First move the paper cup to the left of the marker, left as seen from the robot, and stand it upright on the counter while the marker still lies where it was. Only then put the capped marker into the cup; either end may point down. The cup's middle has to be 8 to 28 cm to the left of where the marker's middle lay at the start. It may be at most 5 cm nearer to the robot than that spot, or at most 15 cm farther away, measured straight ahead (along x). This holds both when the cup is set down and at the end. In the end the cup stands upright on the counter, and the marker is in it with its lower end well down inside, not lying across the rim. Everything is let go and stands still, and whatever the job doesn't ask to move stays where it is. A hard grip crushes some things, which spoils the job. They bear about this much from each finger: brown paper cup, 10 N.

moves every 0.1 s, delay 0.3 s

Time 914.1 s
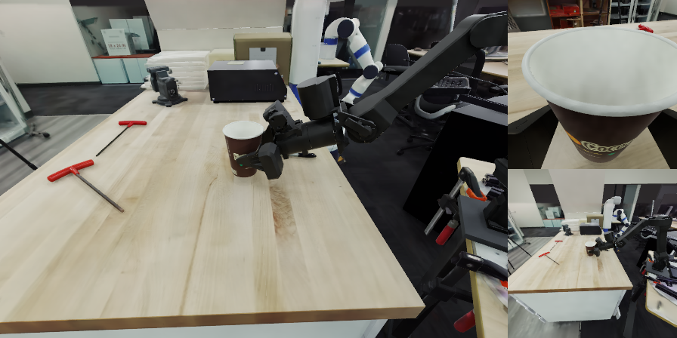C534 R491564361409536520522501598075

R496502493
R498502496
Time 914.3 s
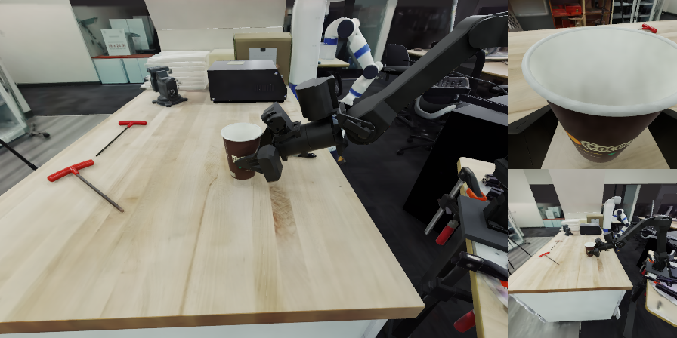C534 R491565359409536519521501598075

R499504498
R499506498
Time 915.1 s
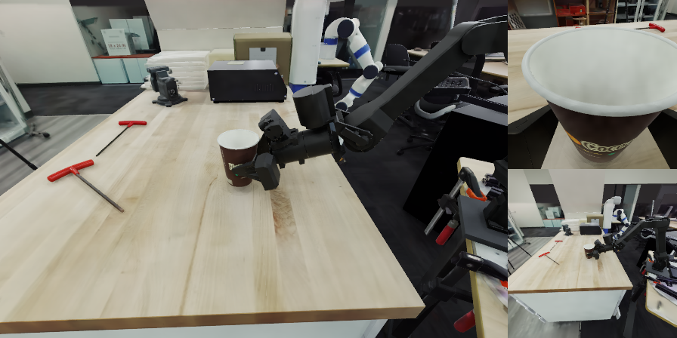C534 R489568356408535517519501598075

R500505498
R500506499
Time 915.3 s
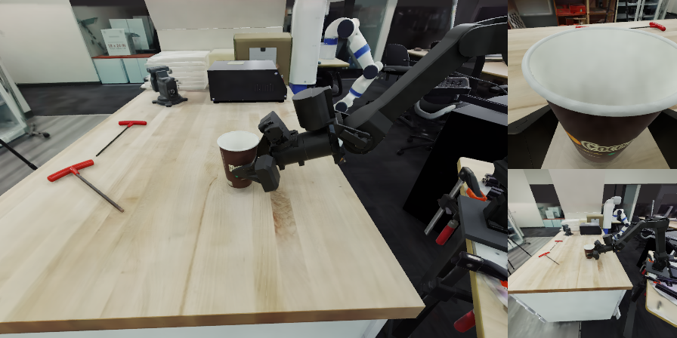C534 R489568356408535517518501598075

R500504500
R500504500
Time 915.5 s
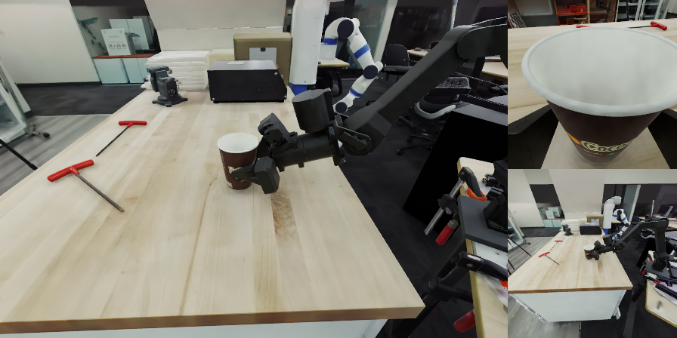C534 R489569356408535517518501598075

R500504500
R500505500
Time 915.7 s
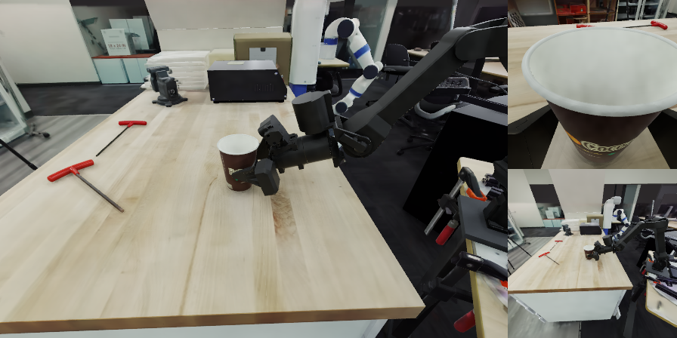C534 R489570355408535517518500598075

R501505500
R501503501500499500511
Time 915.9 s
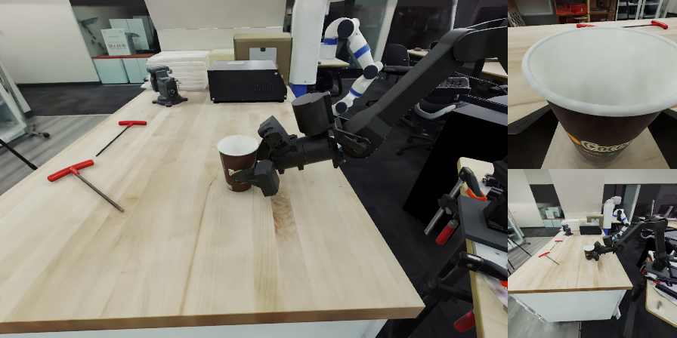C534 R489570355408535517518500598075

R500502500500499500511
R500501501500500500505
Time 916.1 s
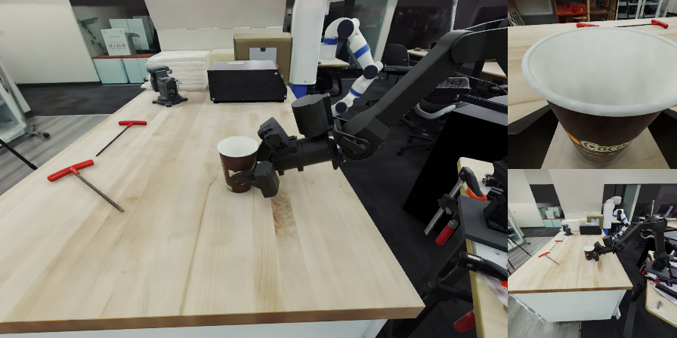C534 R489571355408535517518500598075

R500502499
hold
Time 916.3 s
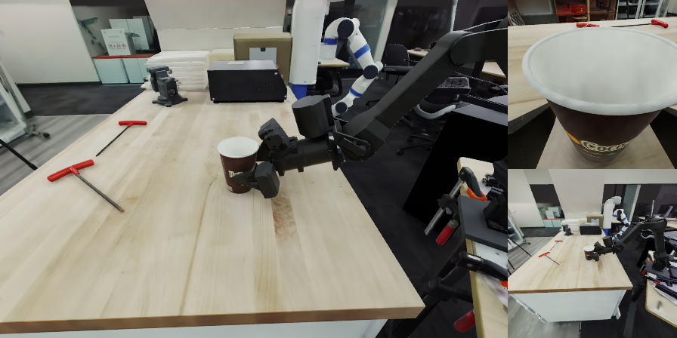C534 R489572355408535517518501598084

hold
hold
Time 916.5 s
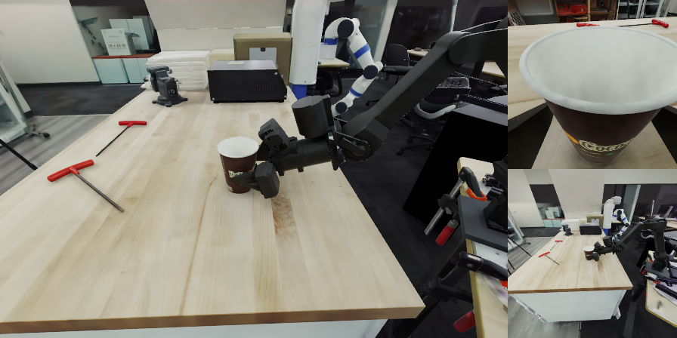C534 R489572356408535516518501598087

hold
hold
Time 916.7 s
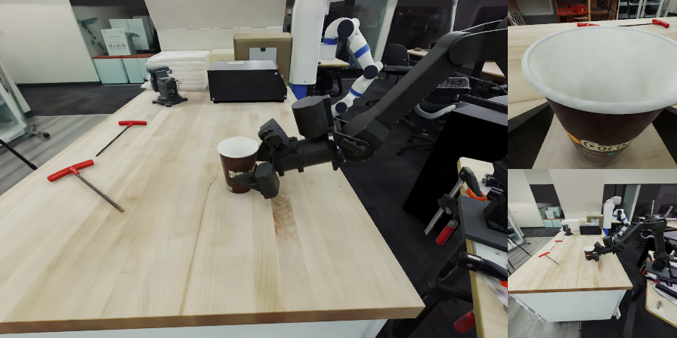C534 R489572355408535516518501598086

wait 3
R512497498
R523493495
R533489494
R537486494
R536484507500502490500
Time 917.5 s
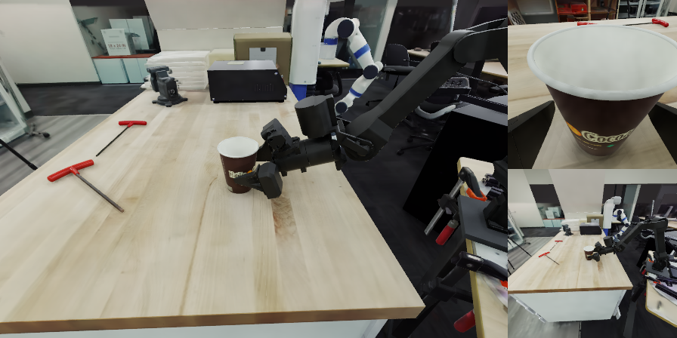C534 R492571355408536516518501598086

R531481520501503480500
R526479531500502472500
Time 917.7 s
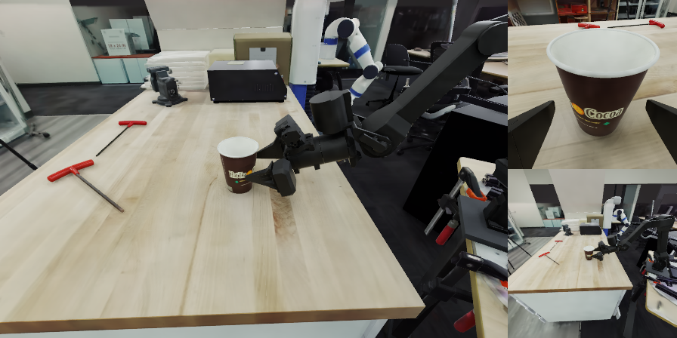C534 R498568354408535516518501598086

R522479537499502469500
R519484538497501468500
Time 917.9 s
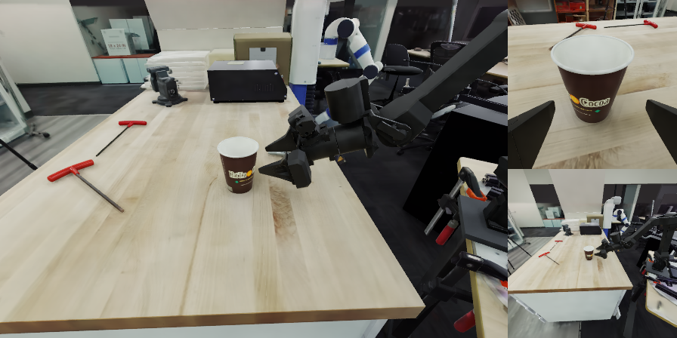C534 R505564356411542518519499598086

R519494539495500468500
R516507540492499468500
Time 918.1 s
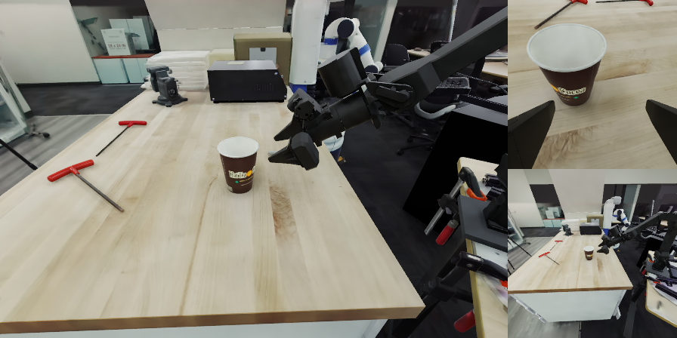C534 R510561362422560519520495598086

R515515543490500468500
R511519539490500473500
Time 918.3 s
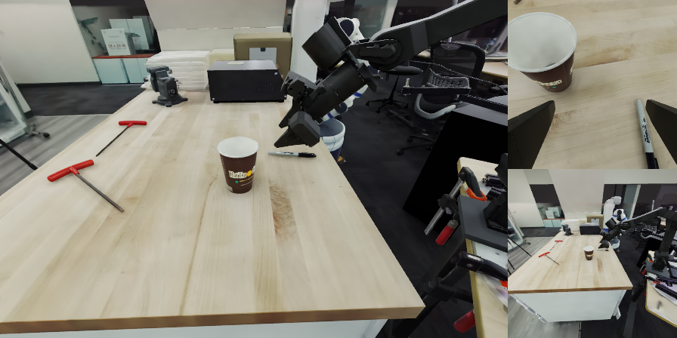C534 R513558370437576518519493598086

R508520532490499479500
R504513518495499489500
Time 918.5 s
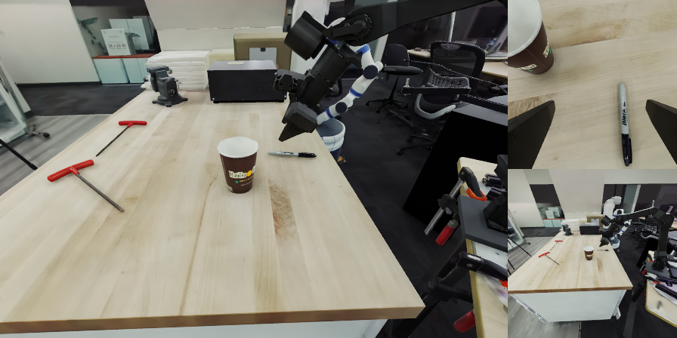C534 R516559379456589513517495598086

R501504505498500497500
hold
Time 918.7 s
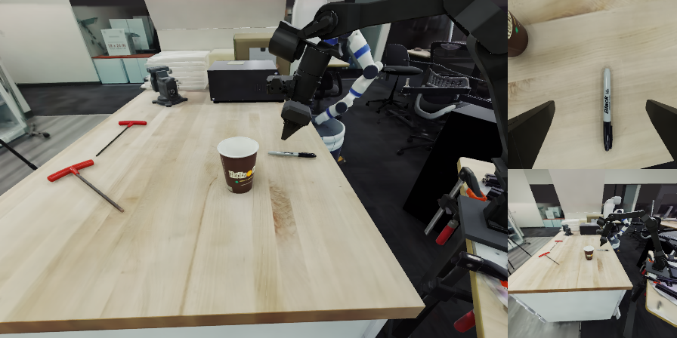C534 R518563387473596506517499599086

hold
hold
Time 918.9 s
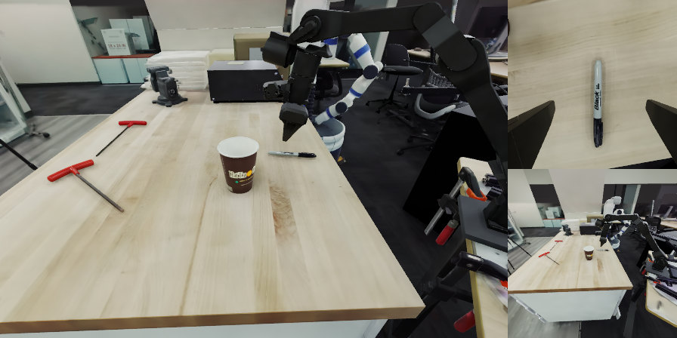C534 R519566390479598502516501599086

hold
hold
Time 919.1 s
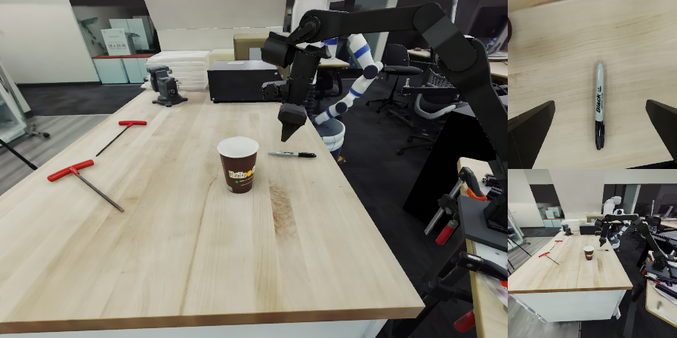C534 R519566389479598502516501599086

R497504501500500499460
R496510503499501498460
R495514502498501498465
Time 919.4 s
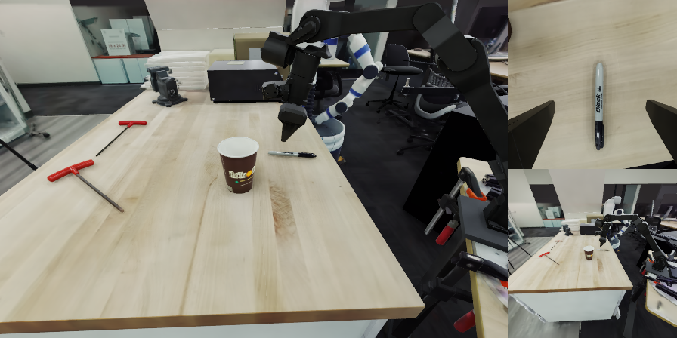C534 R519566389479598503516501599086

R495515503499501498486
R497509502500500499506
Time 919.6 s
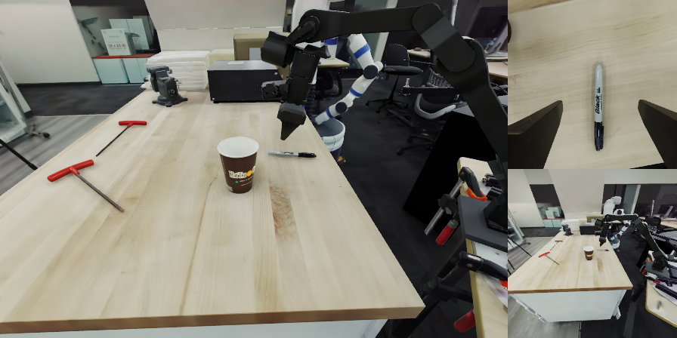C534 R518566390479598502516501599061

R497508501499500499500
R497510501
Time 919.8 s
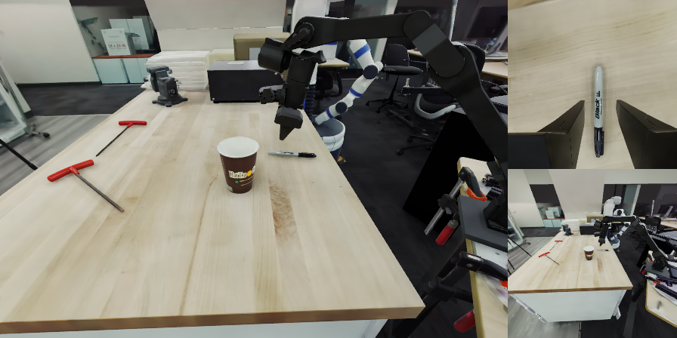C534 R517569390481598501517502599033

R497511501
R498511501500500498500
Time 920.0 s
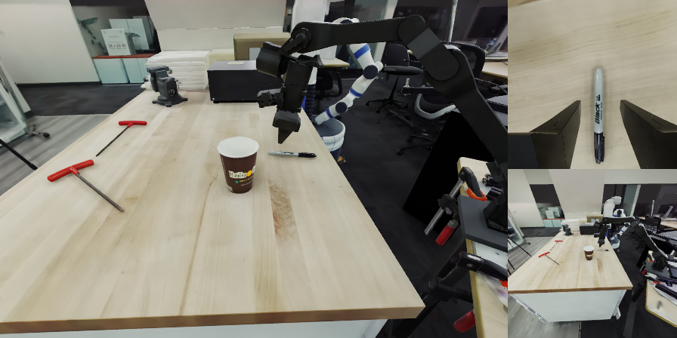C534 R517571390481598501517502598037

R497510501
R498509501
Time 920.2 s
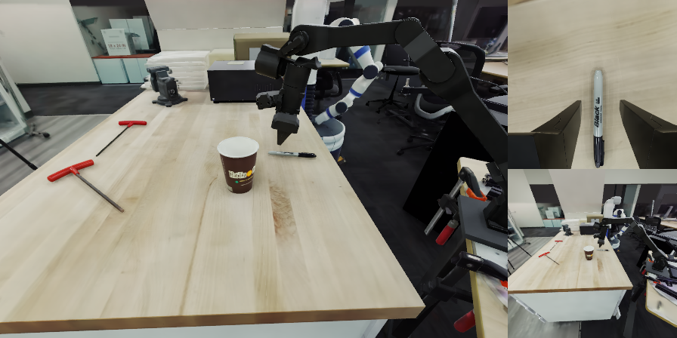C534 R516573391482598501517502598036

R498508501
R499505500
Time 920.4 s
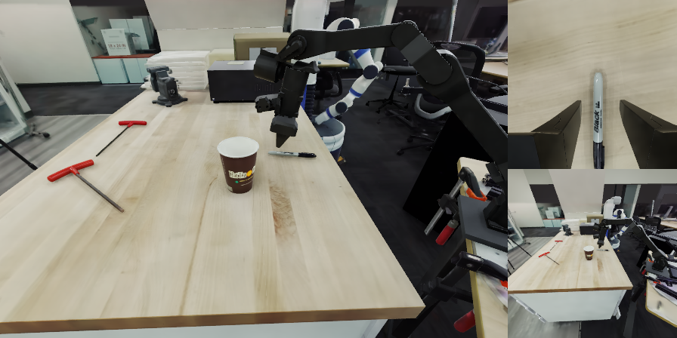C534 R516575391482598501517503598036

R500505500
R500505500
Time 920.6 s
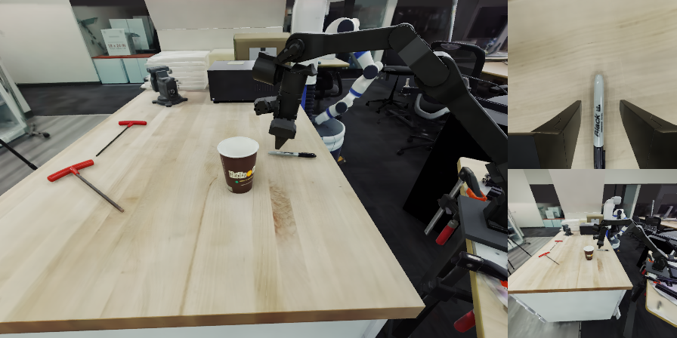C534 R515576391483598501517502598036

R499506500
R499505501
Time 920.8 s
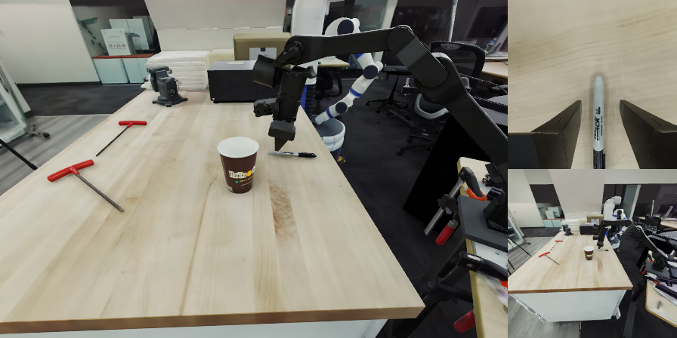C534 R515577391483599501517502598036

R499504501
R500505500
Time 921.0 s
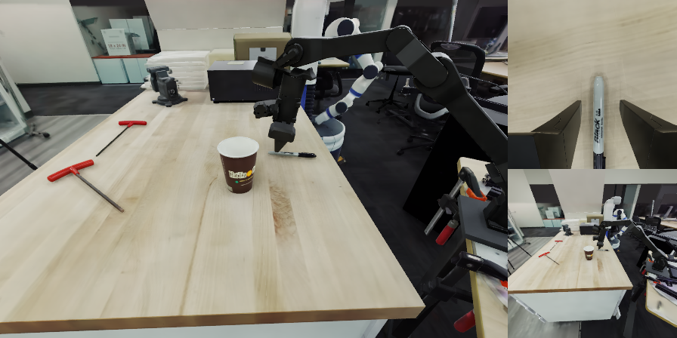C534 R515578391483599501517502598036

R500506500
R500507500
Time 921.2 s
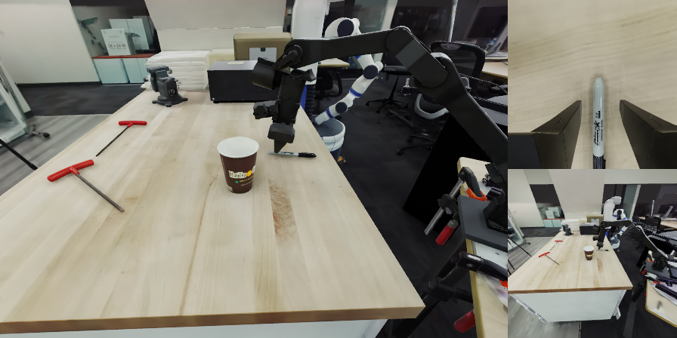C534 R515579391483598501517502598036

R499504500
R500504500
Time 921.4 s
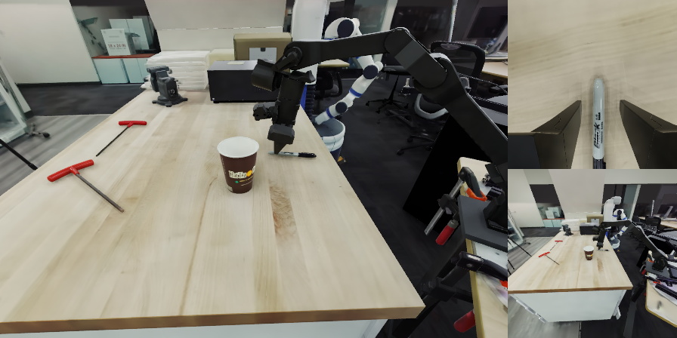C534 R515580391483599501517502598036

R499504500
R500506500
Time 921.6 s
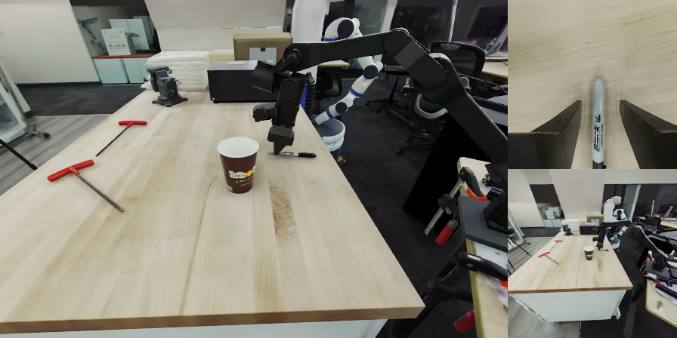C534 R514581391483598501517502598036

R499505500
R499504500
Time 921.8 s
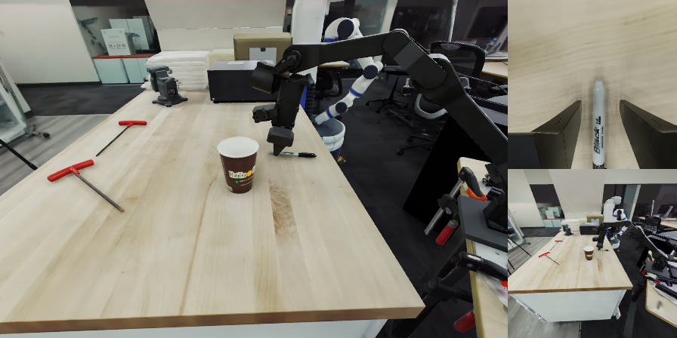C534 R514581391483599501517502598036

R501503500499501499464
R501501500499500499464
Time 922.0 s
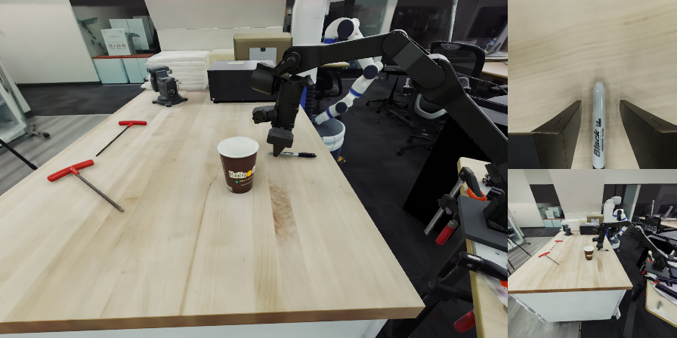C534 R514582391483598501517502598036

R500501500500500500479
R500501499500500500492
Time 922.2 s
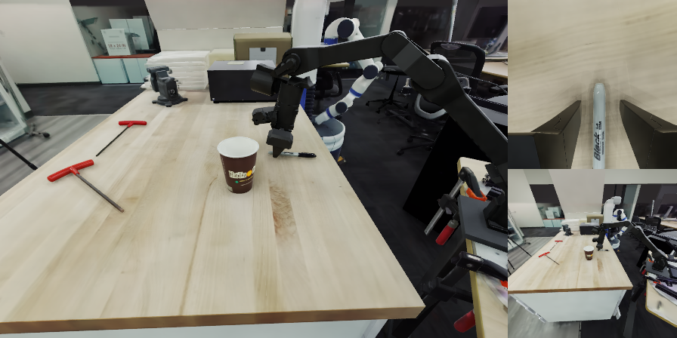C534 R514583391483598501518502598028

R501502499499500500492
R499499500500500500492
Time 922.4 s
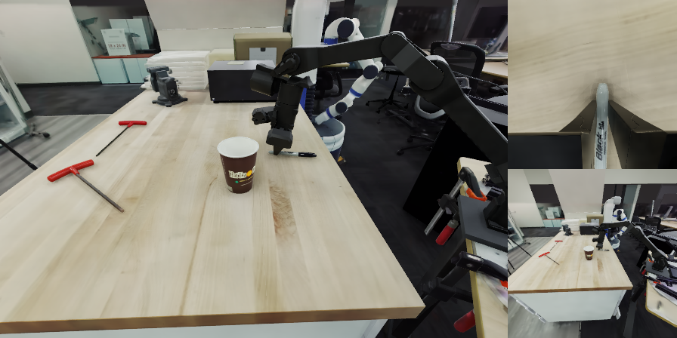C534 R514583391483599501518503598008

R500501499
hold
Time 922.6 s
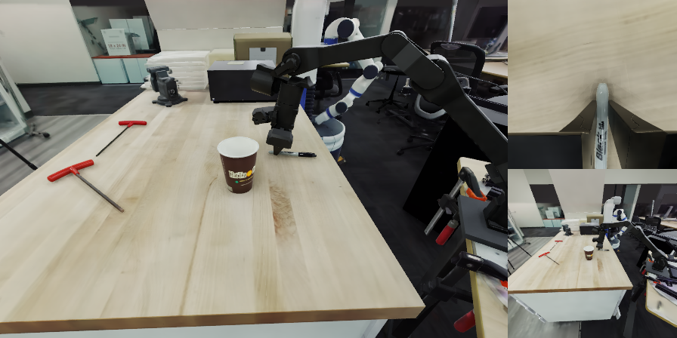C534 R514583391483599501518503598008

hold
hold
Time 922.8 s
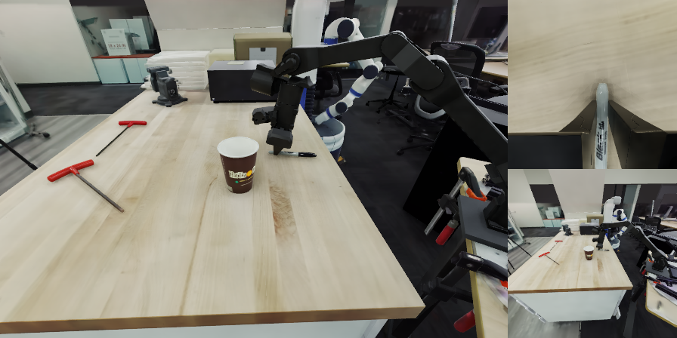C534 R514583391483599500518503598008

hold
hold
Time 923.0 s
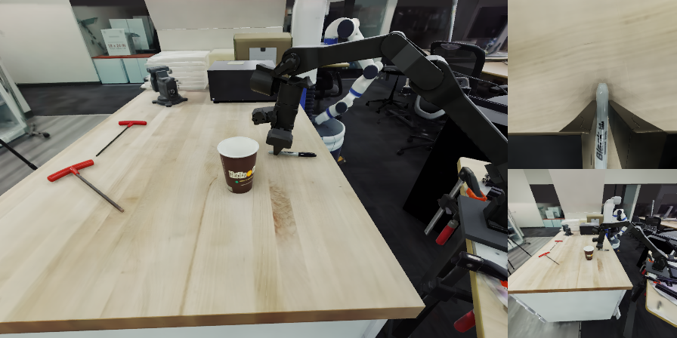C534 R514583391483599501518502598008

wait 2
R500489500
R499478499
R495461496504501508492
R492449494508502515492
R489441493510504521492
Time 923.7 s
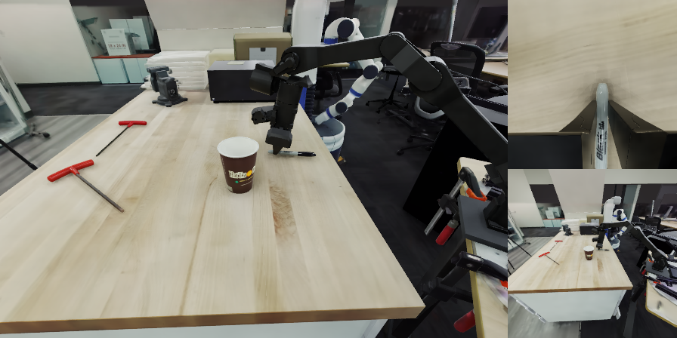C534 R514581391483599500518503598008

R489440491511504523492
R487441488511504527492
